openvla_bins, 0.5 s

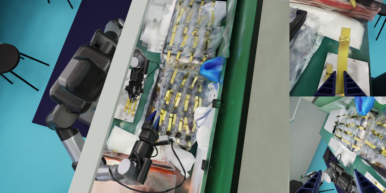R 62 91 887, 43 -77 46, 34 62 71, 52. L -90 36 1260, -20 93 29, -97 -15 -18, 14. Camera 1391, 0 -23 -97

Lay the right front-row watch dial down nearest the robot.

128 128 128 128 128 128 130 81 103 189 176 179 138 0
